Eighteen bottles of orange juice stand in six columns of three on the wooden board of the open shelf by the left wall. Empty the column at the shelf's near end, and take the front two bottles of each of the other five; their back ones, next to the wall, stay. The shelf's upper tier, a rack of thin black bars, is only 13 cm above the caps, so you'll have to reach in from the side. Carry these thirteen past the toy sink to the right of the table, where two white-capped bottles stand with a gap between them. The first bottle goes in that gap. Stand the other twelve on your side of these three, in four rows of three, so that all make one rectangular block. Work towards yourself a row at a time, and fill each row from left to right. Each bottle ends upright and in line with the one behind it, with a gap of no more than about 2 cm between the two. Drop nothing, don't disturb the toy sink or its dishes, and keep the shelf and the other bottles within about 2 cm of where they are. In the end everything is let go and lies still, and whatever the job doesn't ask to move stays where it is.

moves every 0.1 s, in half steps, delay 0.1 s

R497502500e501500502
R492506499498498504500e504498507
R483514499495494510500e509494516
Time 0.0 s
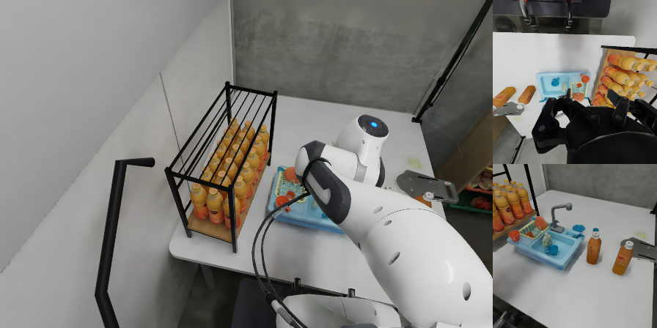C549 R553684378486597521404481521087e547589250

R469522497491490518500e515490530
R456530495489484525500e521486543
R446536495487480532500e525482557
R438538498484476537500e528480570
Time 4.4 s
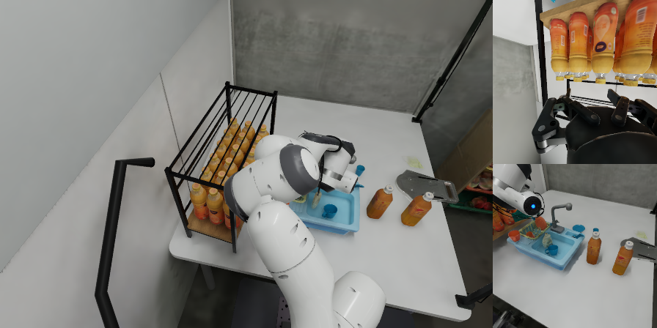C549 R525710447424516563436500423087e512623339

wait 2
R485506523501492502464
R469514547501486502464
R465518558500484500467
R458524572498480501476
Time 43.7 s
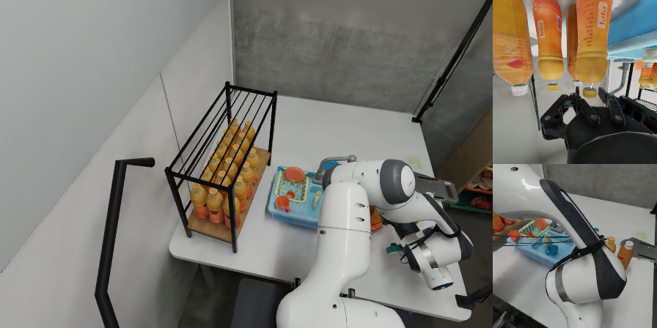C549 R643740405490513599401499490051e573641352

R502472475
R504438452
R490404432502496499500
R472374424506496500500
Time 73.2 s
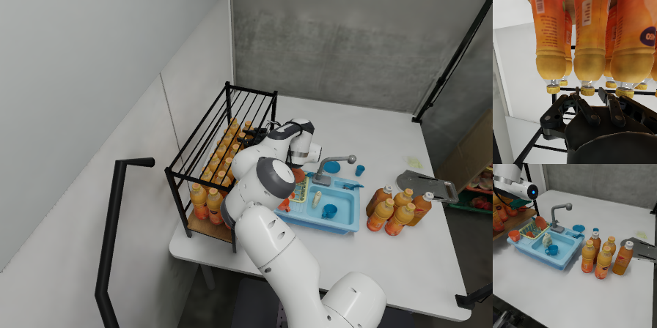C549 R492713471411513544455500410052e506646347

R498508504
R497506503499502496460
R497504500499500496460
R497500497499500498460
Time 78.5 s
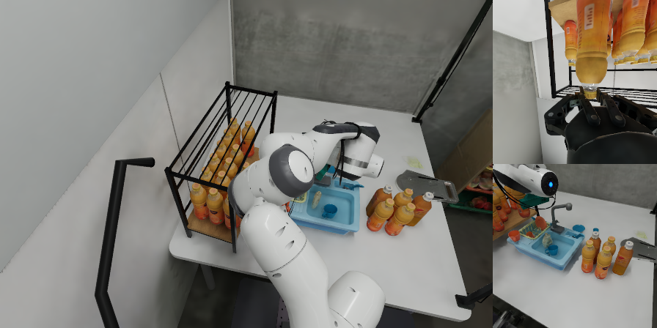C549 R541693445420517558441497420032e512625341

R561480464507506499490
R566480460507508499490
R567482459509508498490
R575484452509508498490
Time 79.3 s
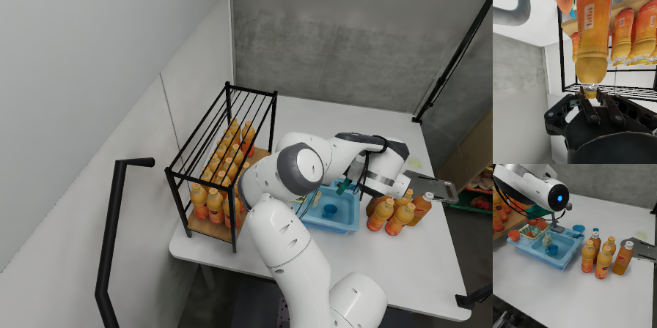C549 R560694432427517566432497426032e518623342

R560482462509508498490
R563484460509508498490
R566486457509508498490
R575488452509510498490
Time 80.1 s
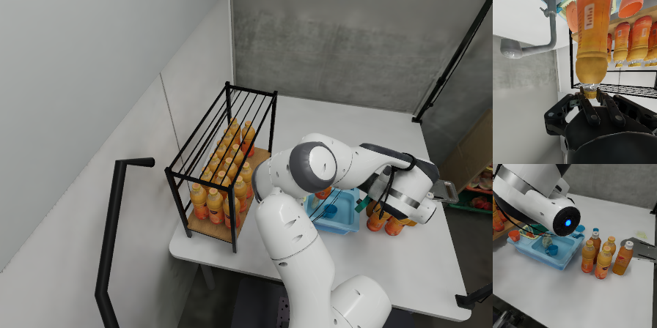C549 R579696418436516575424497435032e525623345

R563492463507508496490
R567494459506510495490
R572498458506512495490
R578502453506514495490
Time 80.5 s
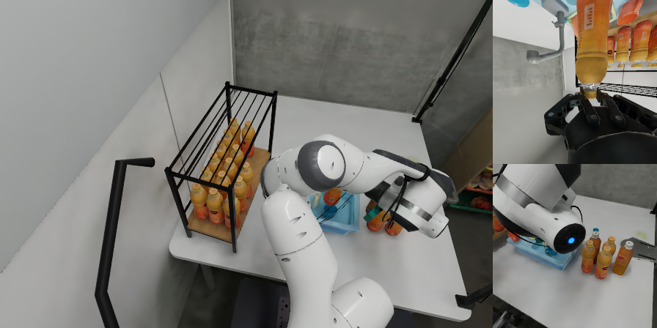C549 R589698410442515580419496442032e531623346

R563500463505510493490
R566504460505510493490
R570508459505510493490
R578512453505512493490
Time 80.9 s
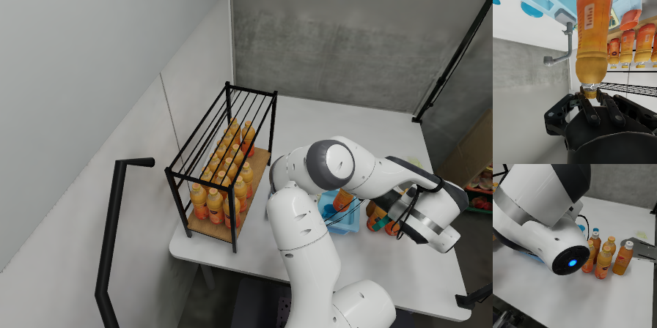C549 R597699404448515584415496447032e536623348

R566510463505508493490
R569514460505510493490
R571518461505512493490
R579522457503514495490
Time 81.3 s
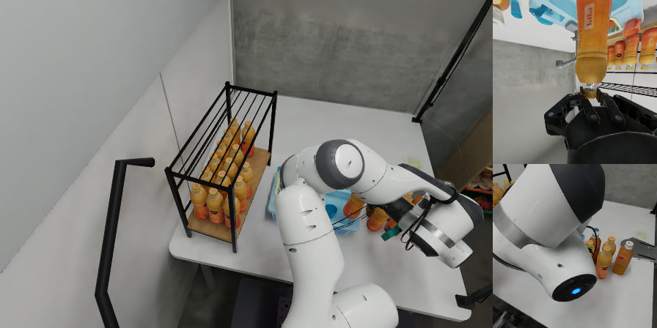C549 R607702398454515588411497454032e542625350

R564516467503510495490
R569516468505512493490
R575518468505512493490
R587522466505514493490
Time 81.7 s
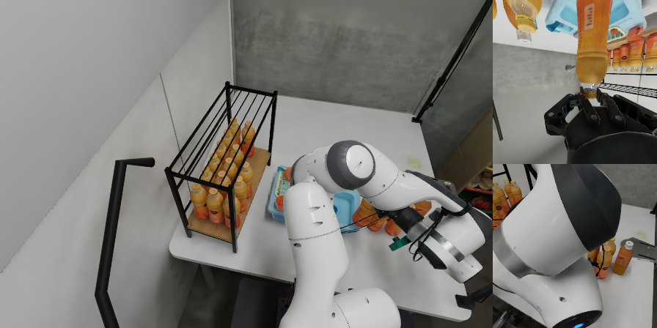C549 R617706391462516591408496462032e550627351

R573516475505512493490
R580520477506512492490
R586522477506514492490
R594526475505514493490
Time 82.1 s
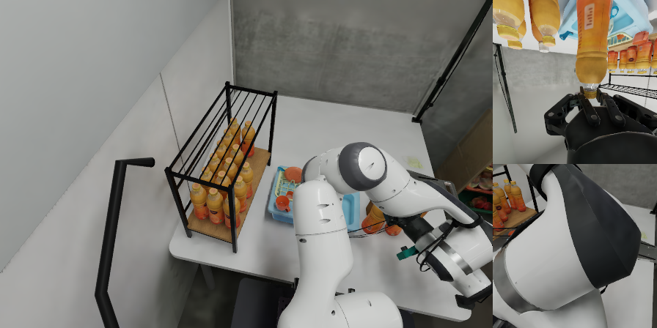C549 R625709386469516594405497469032e556630352

R578522481505512493490
R584522482504512492490
R589524485504514492490
R599528484502516493490
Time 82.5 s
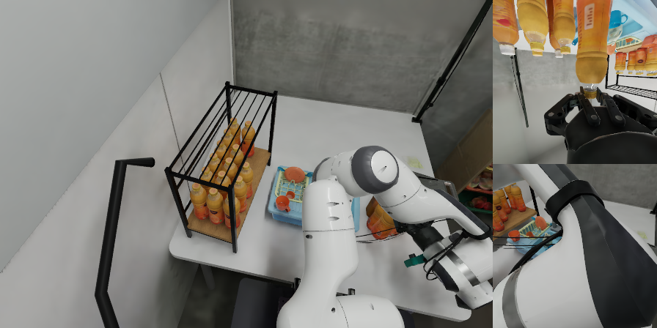C549 R635712382476515596403497476032e564633352

R583526487502514493490
R592528488500516494490
R600528491500518494490
R611530492499520496490
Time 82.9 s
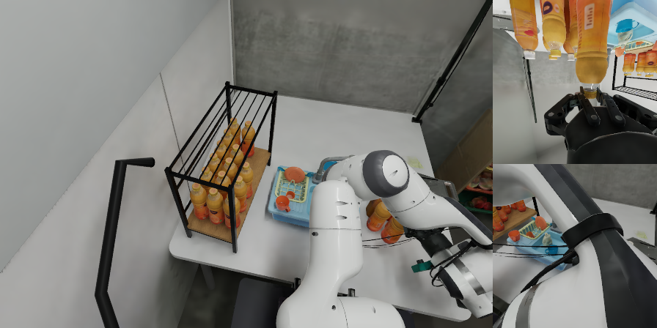C549 R645716379484515598401499484032e570636351

R593524495500516497490
R595524498500518497490
R602526500500520500490
R613528504499524498490
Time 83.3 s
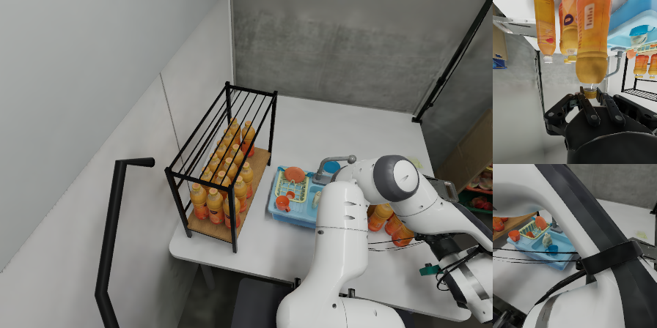C549 R657719377493515599400499493032e576638350

R593522505499518498490
R594524509500518497490
R598528517502518499490
R607534522500520500490
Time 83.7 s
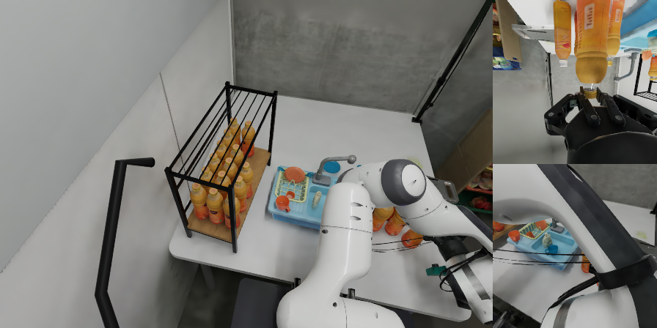C549 R669723378503515599400499503032e581641349

R600544538500516500490
R591550552499512498490
R569540544499506498490
R547544549499502498490e535526489
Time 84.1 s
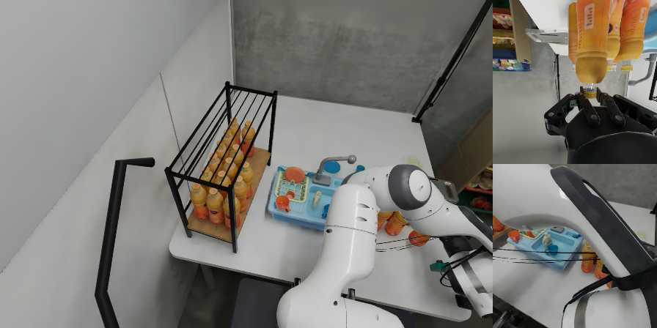C549 R678727384508515599400499508032e584644349

R536546548499498498490e534522487
R530546548
R528540542500498497490
R524540532
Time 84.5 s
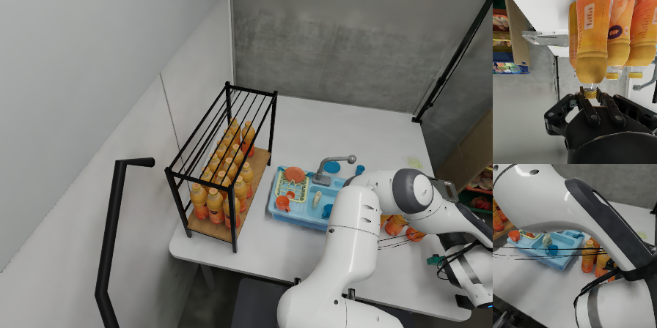C549 R679733392505515599400498506032e586647349

R522538523500498494490
R523536518e532514486
R522532513e533510483
R522528510500500494490
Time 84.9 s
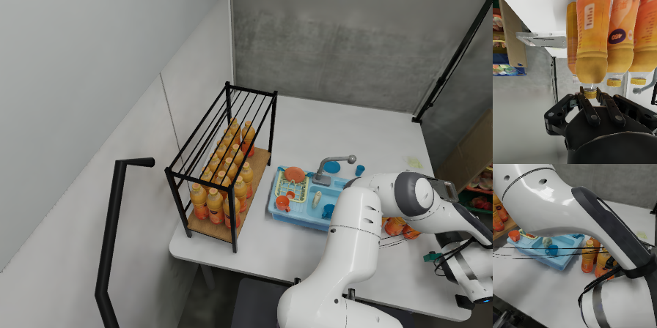C549 R679736395504515599400497504032e587649349

R519526507
R518528506
R515532503498500494490
R514530501498500494490
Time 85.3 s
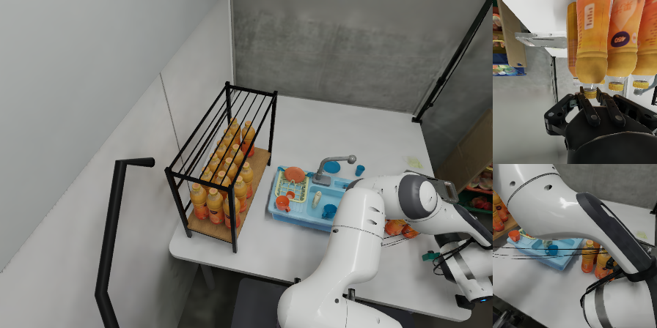C549 R679738396503514599400497504032e589650348

R516524500498500494490
R517520499498502494490e521500488
R517516499498502494490e520496486
R517514499498502494490
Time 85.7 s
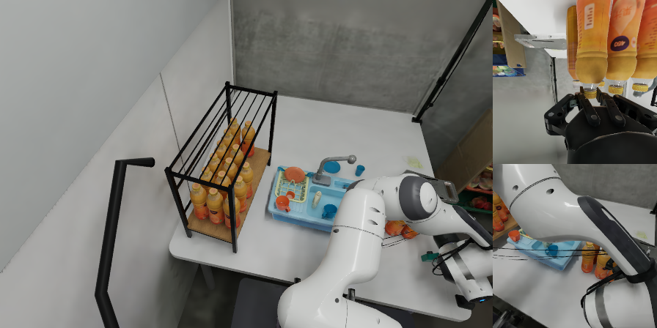C549 R679740396503514599400498503032e590651348

R514512498
R513508497
R510508497
R505508496
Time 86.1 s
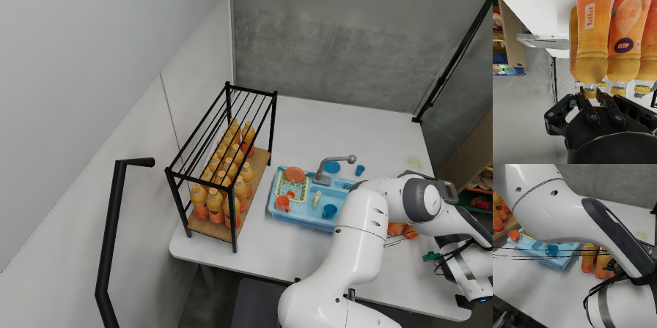C549 R681740396503514599400500503032e591651347

R500508497
R496508498
R496508498
R496508498
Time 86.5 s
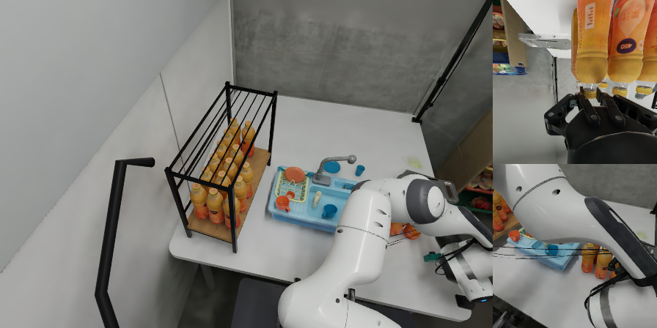C549 R682740396504514599400500504032e592650346

R496508498
R496508498
R496508498498500501519
R496508498498500501519
R496508498498500501519
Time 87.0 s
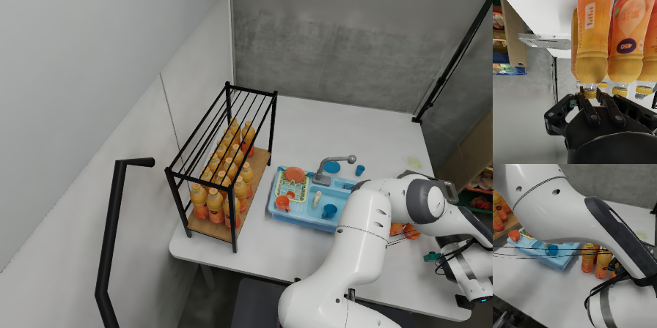C549 R682740396504515599400500504038e592650346

R496506498498500501513
R496502498500498500505
hold
hold
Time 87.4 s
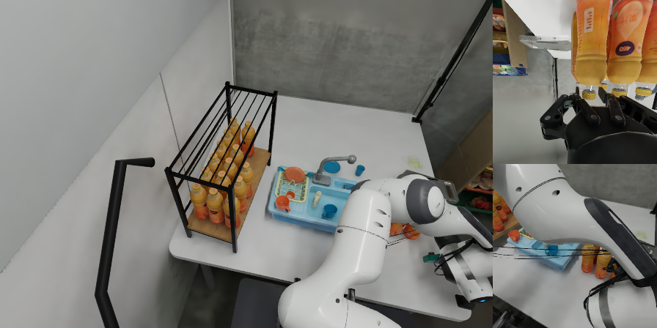C549 R682741396504515599400500504052e592650346

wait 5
R496470495500500500500
R497442490498502501500
R490402495498508501500
R484366503498512504500
R469346513497516505500
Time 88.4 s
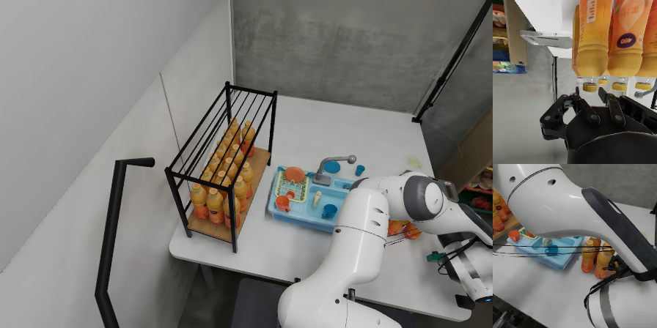C549 R682732395505516599400503504052e587644347

R459342516497522505500
R442350515496526508500
R428358511498528510500
R410372505498528510500
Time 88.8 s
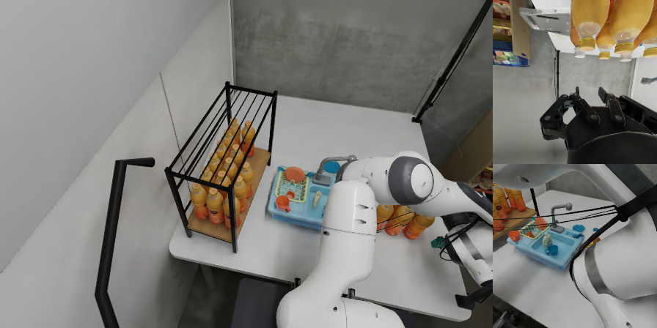C549 R675708400514519597401505513052e569624345

R398380497499530511500
R420416492501522510500
R447450487503516510500e439424444
R479476484503510510500e477458464
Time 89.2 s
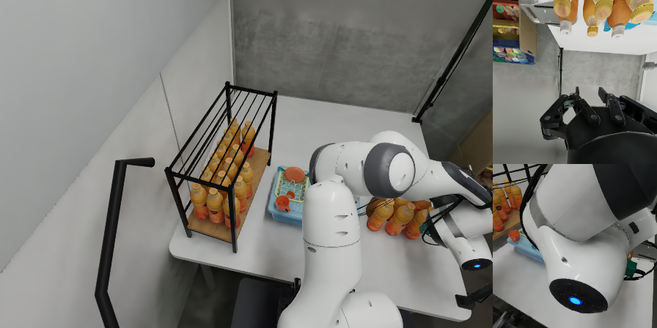C549 R663697401521521596402503521052e556612340

R503486485504508507500
R511486491504506505500
R510484497503506503500
R508484501503504503500
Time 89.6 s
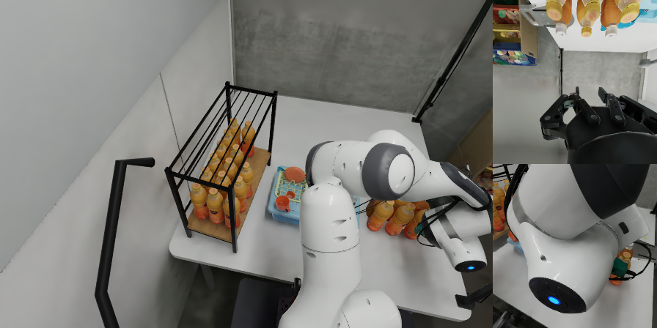C549 R663697399523521595403501523052e554609337

R507486502
R503490503
R501496504
hold
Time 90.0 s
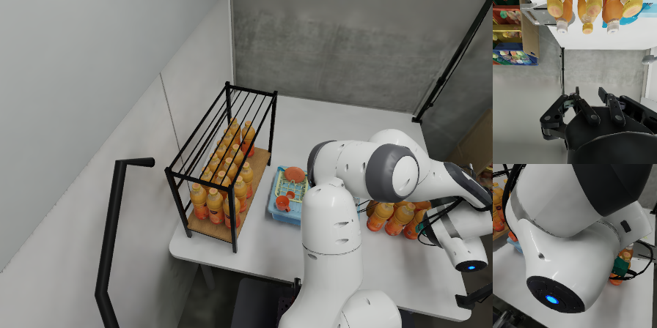C549 R663695399524519595403500524052e554607336

R500502503
R500504503
R500502503
hold
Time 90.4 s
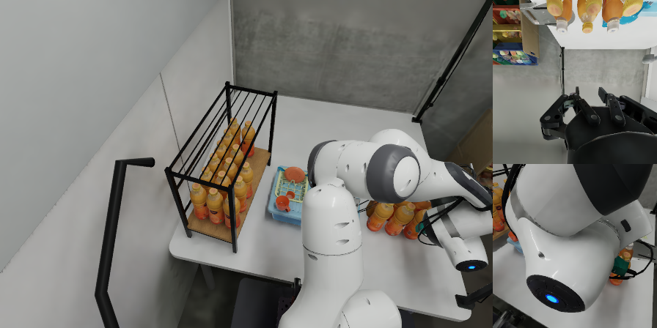C549 R663695399524519595403500524052e554607336

hold
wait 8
R476504528500494500500e488506508
R409508600502478499500e459514516
R303516695505456496500e417526526
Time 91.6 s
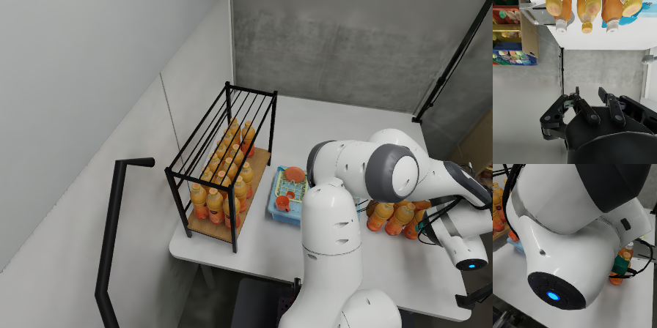C549 R661695402521520596402500522052e551608336

R324516673503462497500e427524525
R232528716507446496500e393538528
R312524640505464496500e424534522
R207532671509448498500e394542517
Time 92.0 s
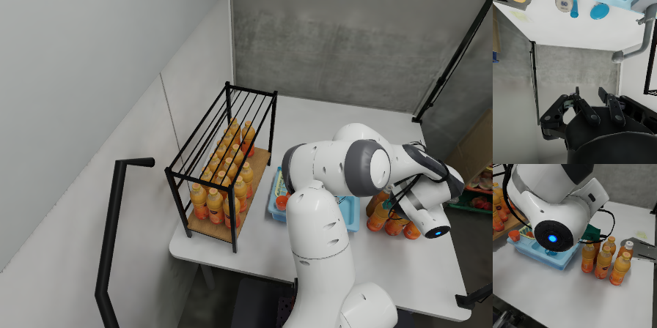C549 R620698436492518598400500492052e537611338

R290524614509464498500e424532512
R172532633510446499500e389542499
R266524585510462499500e421534499
R167534583511448501500e393542485
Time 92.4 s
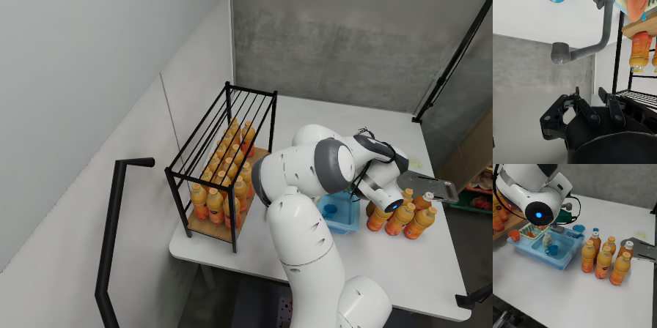C549 R580702453470516594405500469052e524615338

R270526547508464501500e427532491
R205534532510456502500e410538477
R200536510511456504500e410538471
R280526503511468504500e435530479
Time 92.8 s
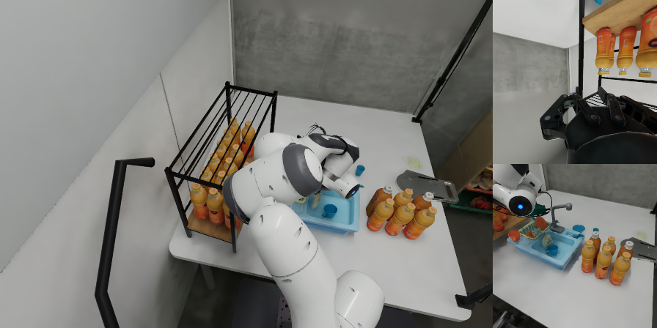C549 R534706459448514584415498448052e510620334

R340522494510476502500e453526485
R436512496508490501500e480516498
R487502500508498501500
R510496502508502504500
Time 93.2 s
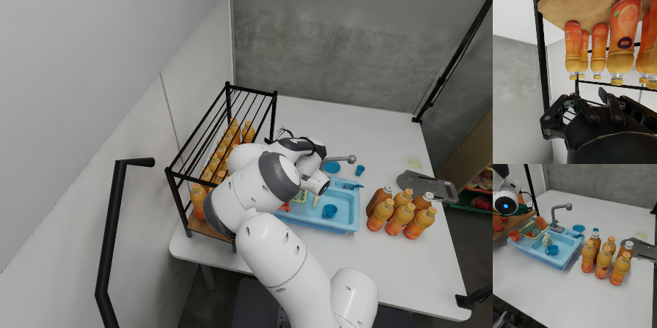C549 R513710458439514578421499438052e502623331

R513494502508502504500
R513494502508502504500
R513494502508502504500
R510496499507500502500
